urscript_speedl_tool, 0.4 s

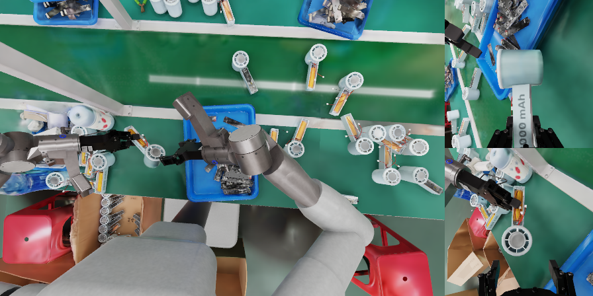R -150 546 7, -78 63 -2, 52 66 54, 70. L -288 599 45, 80 59 13, -47 74 -48, 27. Camera 726, -2 100 3, 100 2 0

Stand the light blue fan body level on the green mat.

speedl(in_tool([0.005, -0.017, 0.027, 0.01, -0.07, 0.01]), a=5) # right
rq_move(0) # right
speedl(in_tool([0.000, 0.000, 0.000, 0.00, 0.00, 0.00]), a=5) # left
rq_move(255) # left
